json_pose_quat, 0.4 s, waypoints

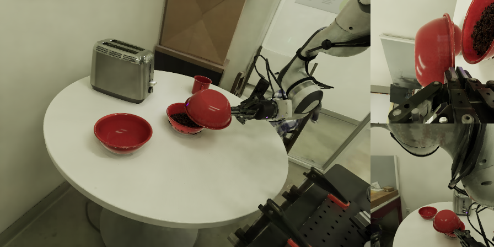R 506 -133 119, 32 95 -7, 14 -12 -98, 6. Camera 170 419 433, 58 -60 -55, -59 -78 23
{"arm": {"position": [0.506, -0.133, 0.119], "rotation": [0.663, -0.728, 0.055, -0.167], "gripper": 0.006}}

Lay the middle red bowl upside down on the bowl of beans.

{"arm": {"position": [0.549, -0.128, 0.119], "rotation": [0.658, -0.725, 0.136, -0.155], "gripper": 0.000}}
